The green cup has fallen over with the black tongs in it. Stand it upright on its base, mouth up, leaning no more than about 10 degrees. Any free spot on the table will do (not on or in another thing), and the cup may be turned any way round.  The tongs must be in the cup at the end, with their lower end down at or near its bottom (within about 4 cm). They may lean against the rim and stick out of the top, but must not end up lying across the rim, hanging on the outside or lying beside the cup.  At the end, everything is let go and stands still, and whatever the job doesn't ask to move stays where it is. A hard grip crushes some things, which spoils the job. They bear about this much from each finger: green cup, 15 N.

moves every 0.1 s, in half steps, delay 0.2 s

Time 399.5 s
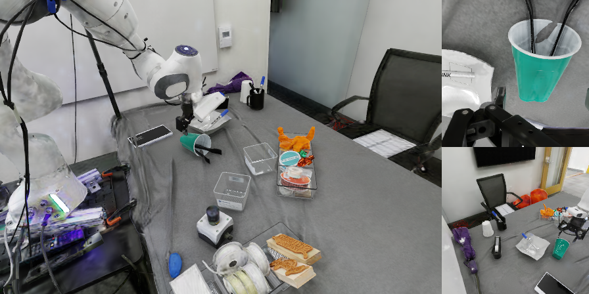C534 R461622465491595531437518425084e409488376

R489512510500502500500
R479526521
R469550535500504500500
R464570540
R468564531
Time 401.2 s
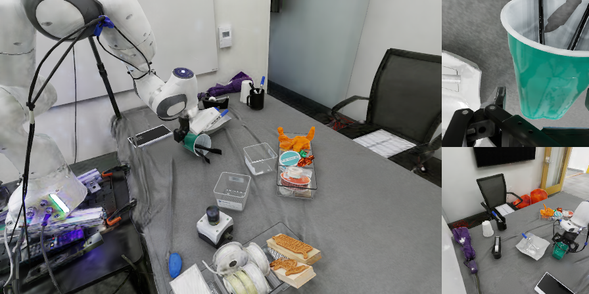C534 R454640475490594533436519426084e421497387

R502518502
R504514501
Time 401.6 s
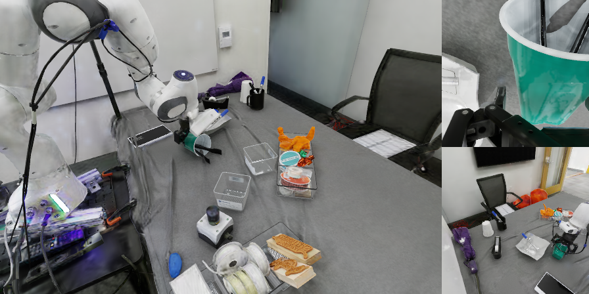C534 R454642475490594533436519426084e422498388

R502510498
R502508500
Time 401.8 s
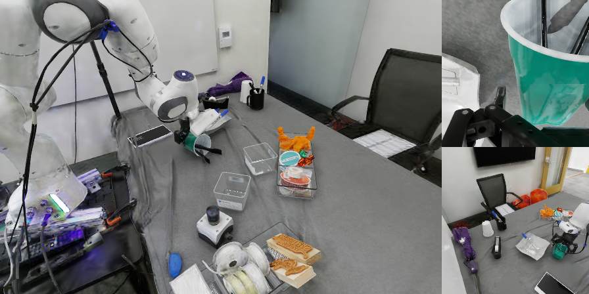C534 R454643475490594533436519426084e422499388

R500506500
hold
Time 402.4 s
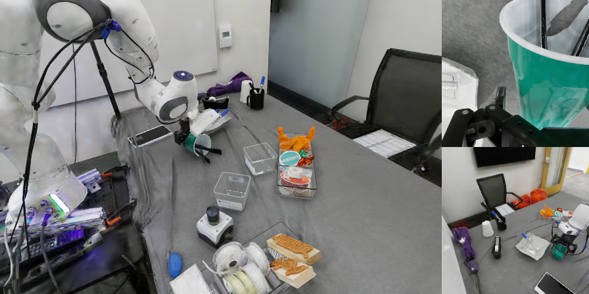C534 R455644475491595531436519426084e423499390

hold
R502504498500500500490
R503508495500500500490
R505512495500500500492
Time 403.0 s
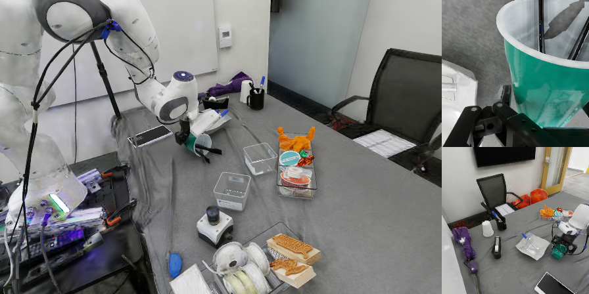C534 R455644475491595531435518426074e423499390

R505520495
R507520495
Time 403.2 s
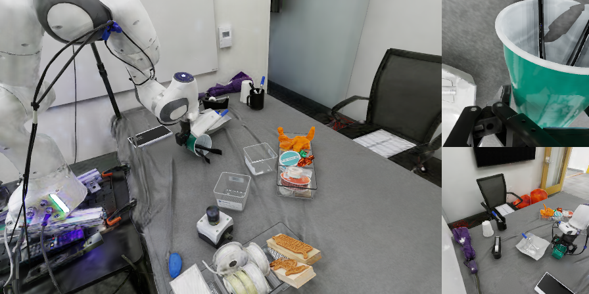C534 R455645474492595531435519426074e423500390

R507522493
R507522493
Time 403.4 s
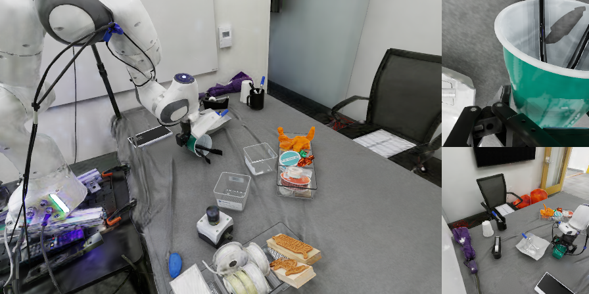C534 R456646474492595531435519426074e424500390

R507524491
R509526491
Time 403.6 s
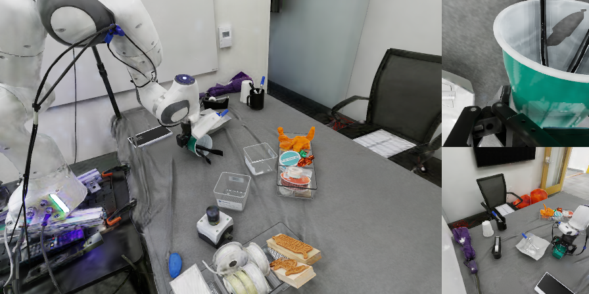C534 R456647474492595531435519426074e424501390

R508528489
R510532486
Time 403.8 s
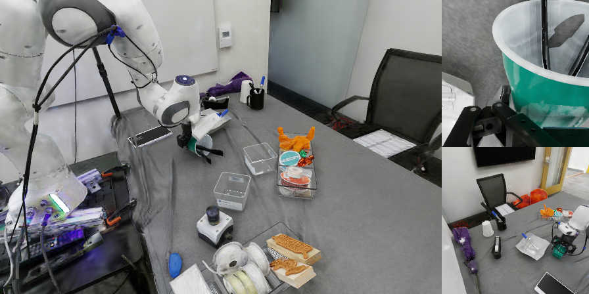C534 R457647474492595532435519426074e425501390

R510534484
R500500500500500500500
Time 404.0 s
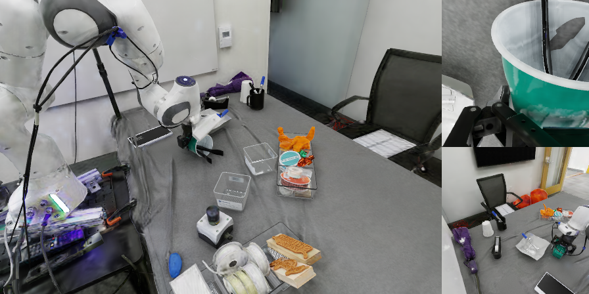C534 R457648474492595532435519426074e425502390

R500500500
R498498498
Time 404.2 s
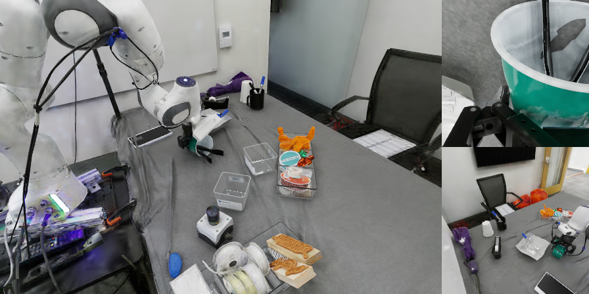C534 R457648474492594532435520426074e425502390

hold
R496488499495500497500
R493476497493500493500
R489456496486500486500
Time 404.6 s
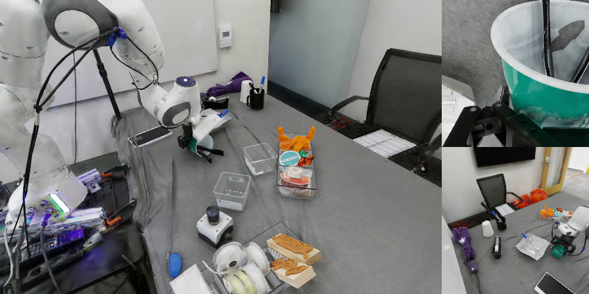C534 R457648474492594532435520426074e425502391

R486436490479500479500
R481418483471500470500
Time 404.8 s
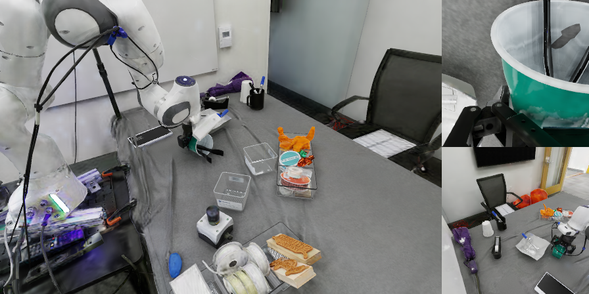C534 R457648475493595531435520426074e424501392

R476404477466500465500
R476400473464500461500
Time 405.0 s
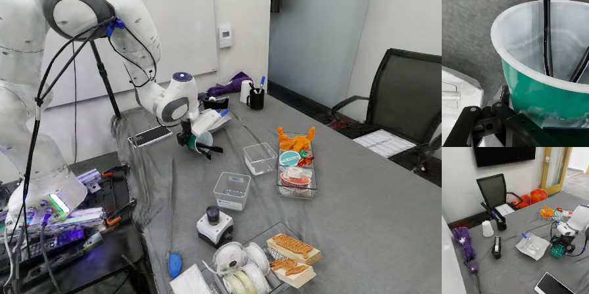C534 R457645476497596528436519425074e421498396

R475398469462502459500
R479422467472504472500
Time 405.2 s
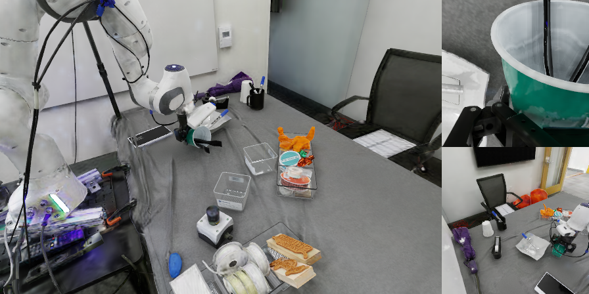C534 R456641476505598521439519423074e413492403

R485446466481504483500
R493470465489504494500
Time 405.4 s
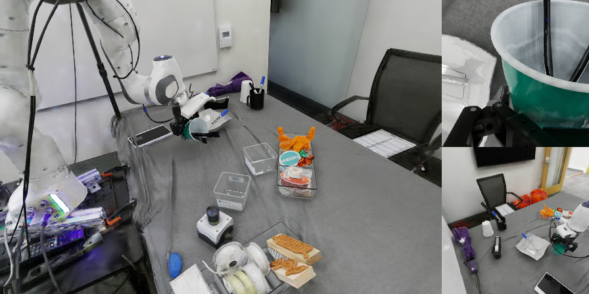C534 R455634477514598513441519422074e404486409

R496490462491504497500
R495498464492504499500
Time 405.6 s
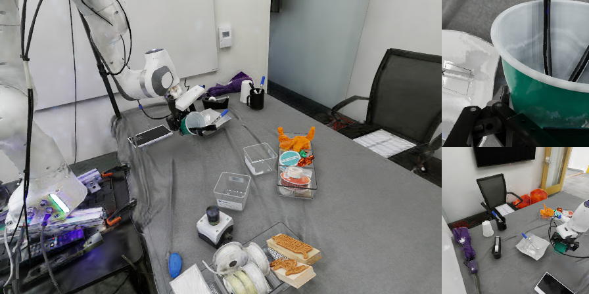C534 R454630477519598510442519421074e398483410

R492498471492502501500
R491496479
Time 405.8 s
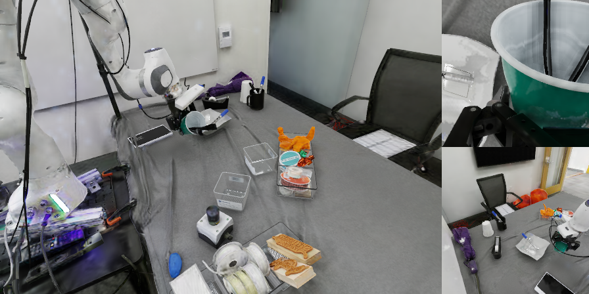C534 R455630475520598509441519422074e397482410

R492492489
R495492495
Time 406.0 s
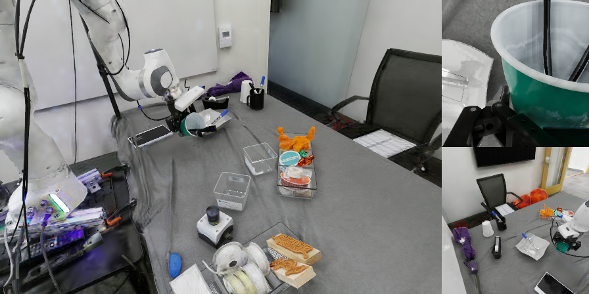C534 R454630473519598507440518422074e397482409

R496494501
R496498503
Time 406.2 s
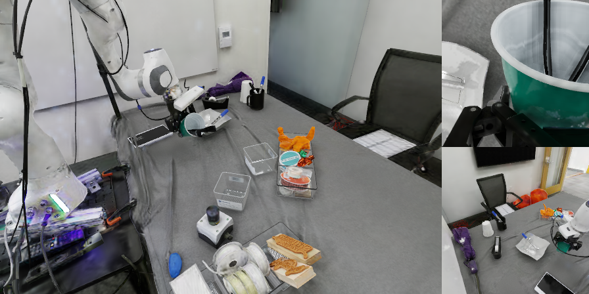C534 R454630472520598506440517421074e396482409

R497500505
R497502505
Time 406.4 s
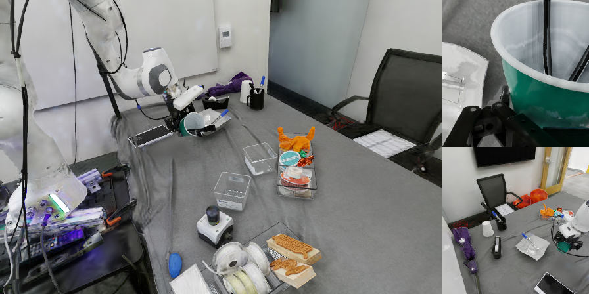C534 R454629472520598506441517421074e395481409

R499502504
hold
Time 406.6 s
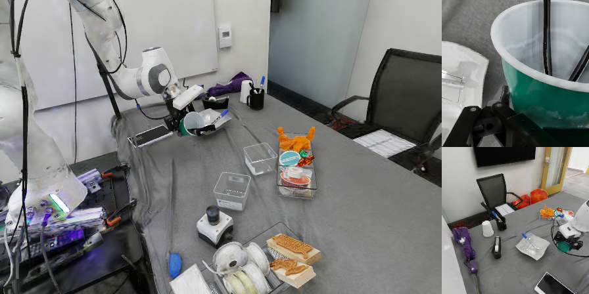C534 R454629472520598506441517421074e395481409

hold
R504502499
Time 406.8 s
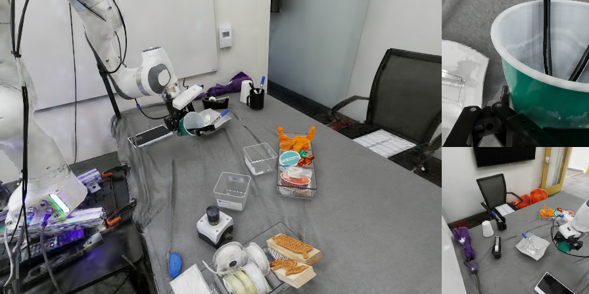C534 R453629472520598506440517422074e395481409

R504502499
R504502499
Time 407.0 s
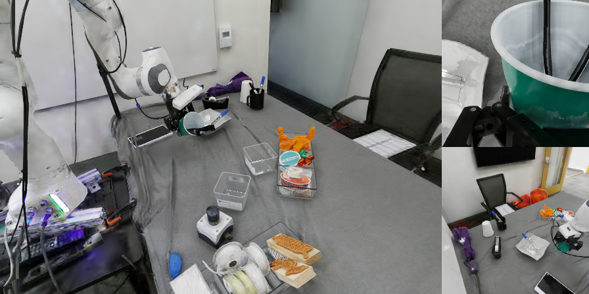C534 R453629472519598506440516422074e395481409

R504502499
R502502500
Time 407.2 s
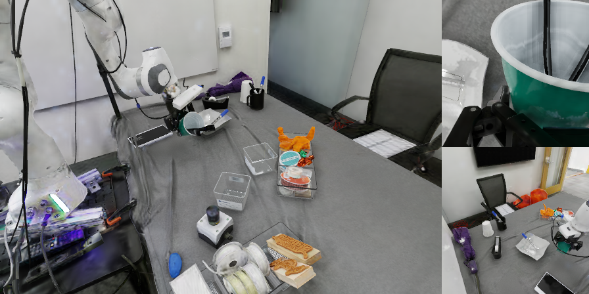C534 R453629472519598506440516421074e395481409

hold
hold
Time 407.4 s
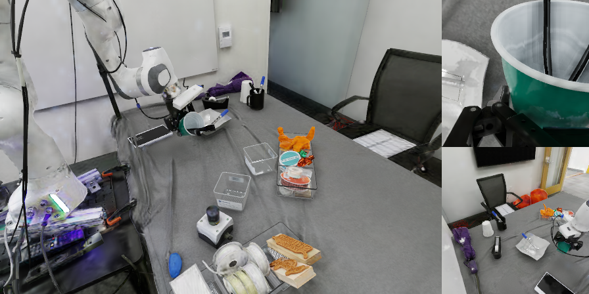C534 R453629472519598506440516421074e395481409

hold
hold
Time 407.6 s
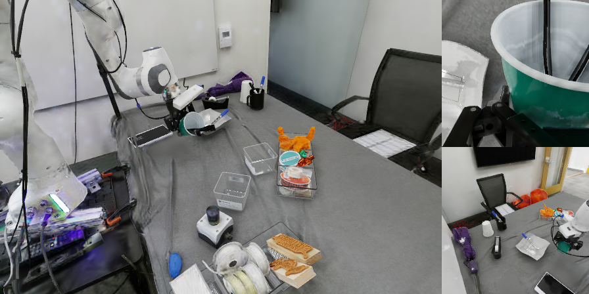C534 R453629472519598506440516421074e395481409

R508504489495502493500
R515504476490504485500
R529504451478506475500
R539502436471510468500
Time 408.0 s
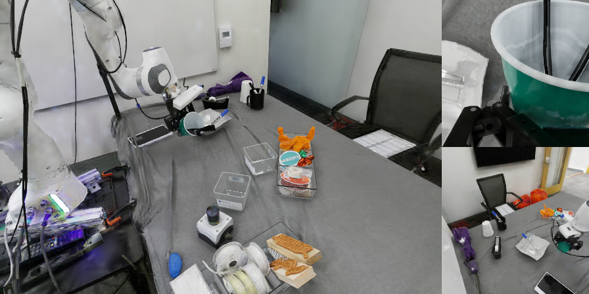C534 R454629471520598505441516421074e395481409

R550498426468512462500
R557496425468512460500
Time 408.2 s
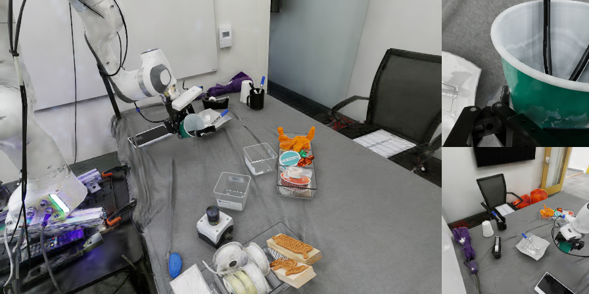C534 R455631467525597499441514421074e395481410

R549492446477510469500
R548496444477508469500
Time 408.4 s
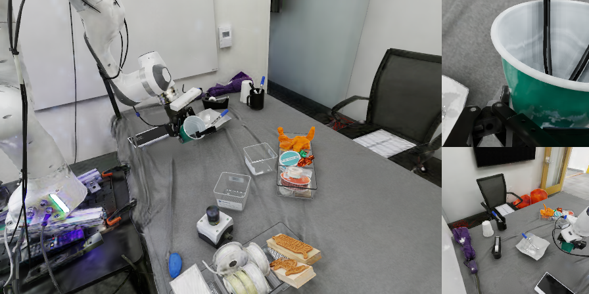C534 R458631461532594490440512421074e394481411

R552500440475508467500
R545502451479506471500
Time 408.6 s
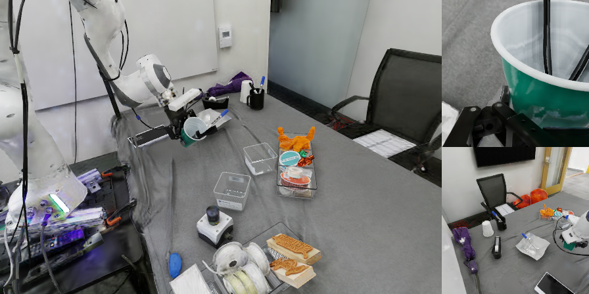C534 R461631455538591482439510422074e394481412

R547508446475506469500
R552514442473508468500
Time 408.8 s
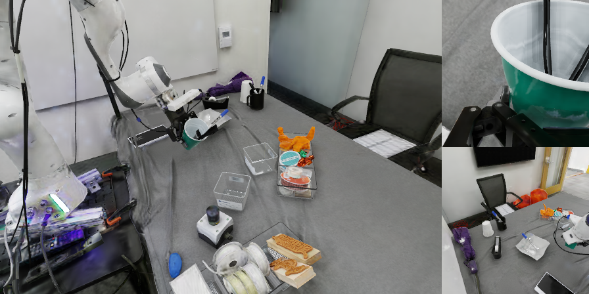C534 R463631451543588477438509422074e394481412

R544512457478506473500
R544518459477506471500
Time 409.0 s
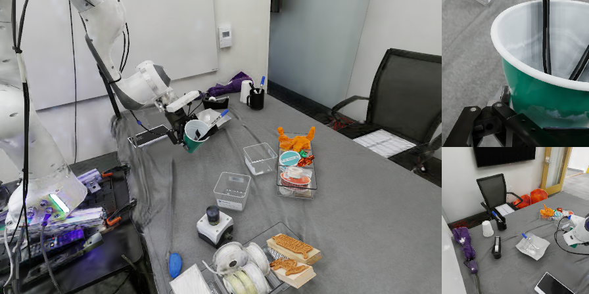C534 R466631445548582469437507423074e394482413

R548518456473506468500
R548522456466506463500
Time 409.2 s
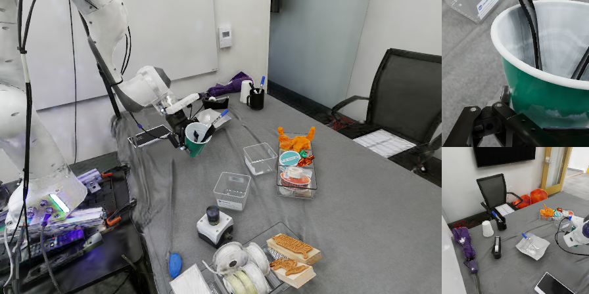C534 R468632440552576462436506423074e396484415

R547528461464506461500
R539536478464504463500
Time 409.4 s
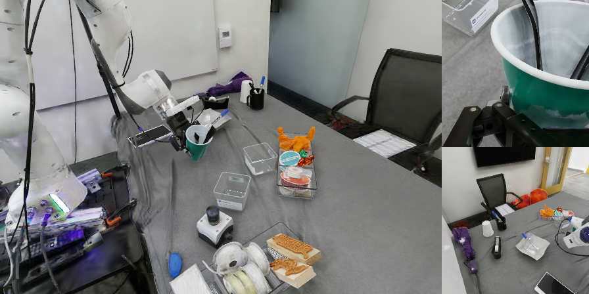C534 R469632437555572457435504424074e397485417

R537540490466504465500
R533544503478500473500
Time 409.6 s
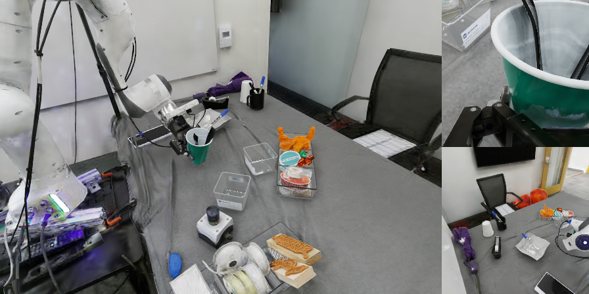C534 R472634431559560447433501426074e400489422

R530542512489498479500
R526536512498498486500
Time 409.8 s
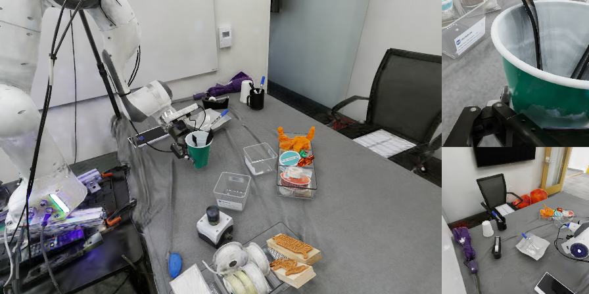C534 R472635430561553442432499427074e402493426

R528526510500498488500
R526512508502496488500
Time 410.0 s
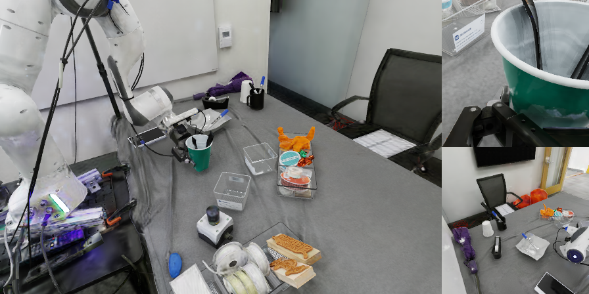C534 R473640430563548439431497428074e405498431

R524510509502496488500
R522512509502494490500
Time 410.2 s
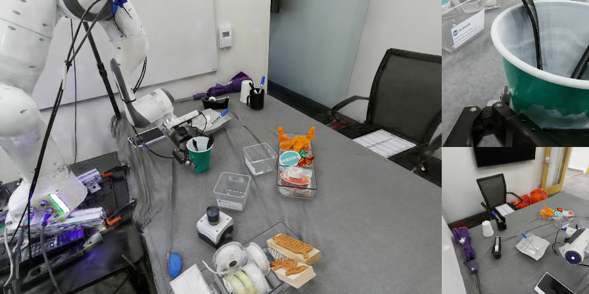C534 R473642430563547438431497428074e406500432

R522516509500494490500
R522516509500494490500
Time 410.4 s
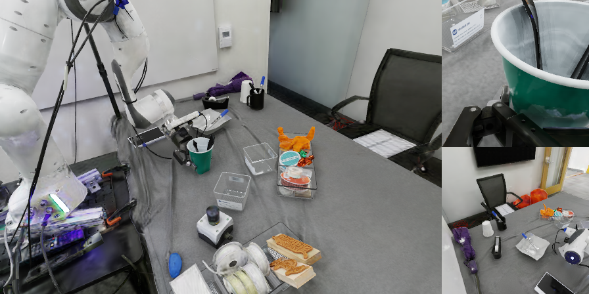C534 R473643430562547438430498428074e406501433

R520512511502494490500
R520512511502494490500
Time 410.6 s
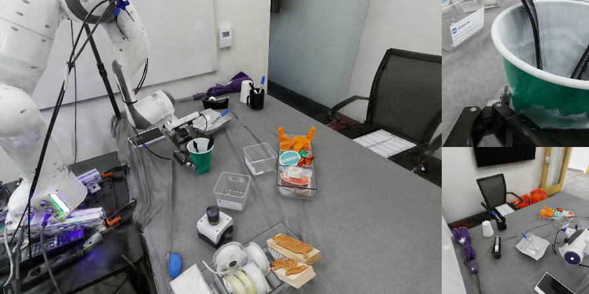C534 R473643430563547438430498428074e407502433

R520510509503494491500
R520510509503494491500
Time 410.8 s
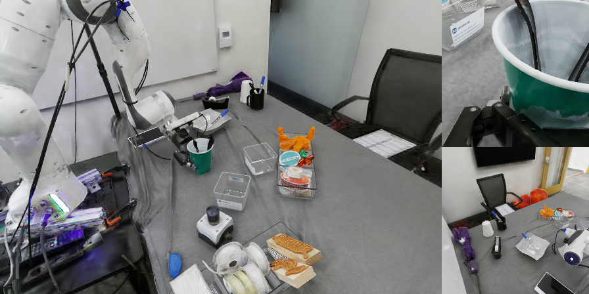C534 R473643430563546437430498428074e407502433

R520510509503494491500
R516510510503496493500
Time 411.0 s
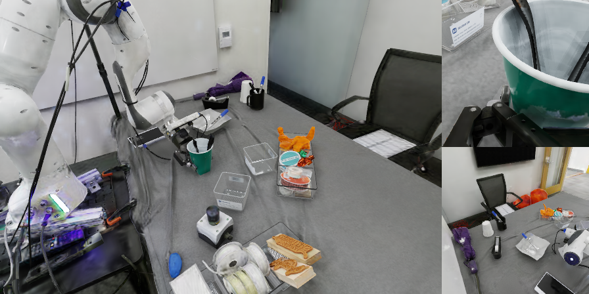C534 R474644430563546438430498428074e407502434

R509508507
R505506505
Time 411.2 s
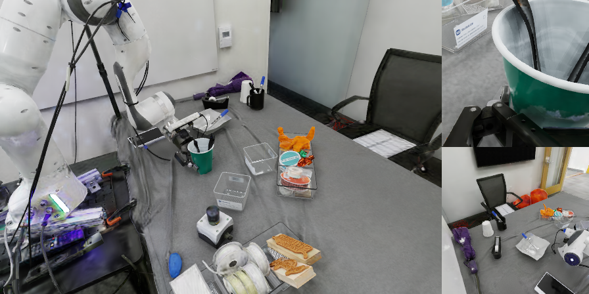C534 R475644430565545438431500427074e407503434

R503504504
hold
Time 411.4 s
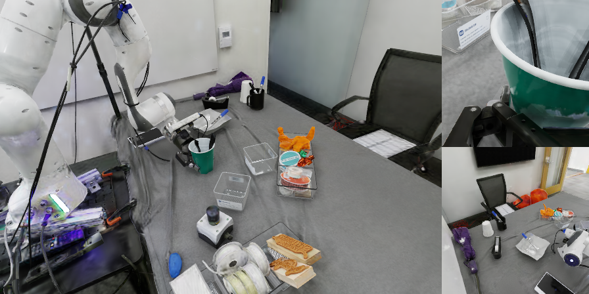C534 R476644431566544439432501427074e407504435

R498496500
R498494500
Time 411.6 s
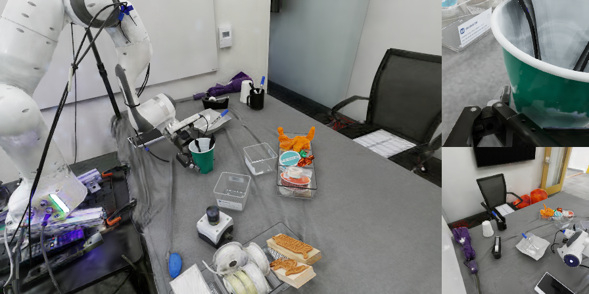C534 R476645431566544439432501427074e407505436

R498494498
R498494498
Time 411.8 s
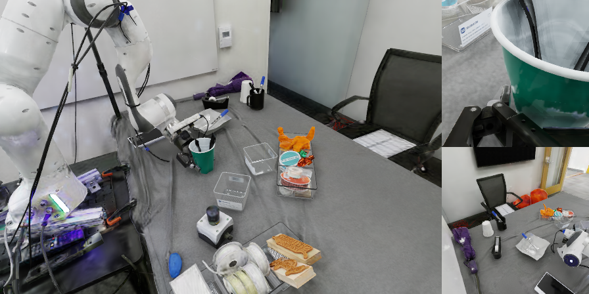C534 R476646431566544439432501427074e407505436

R498492498
R498492498
R498494498
R496494499
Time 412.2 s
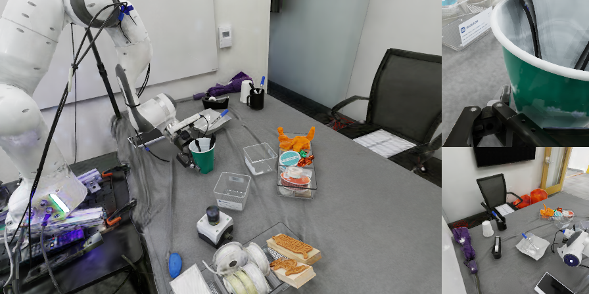C534 R476646431566545440432501427074e407505436

R495496497
R495498495
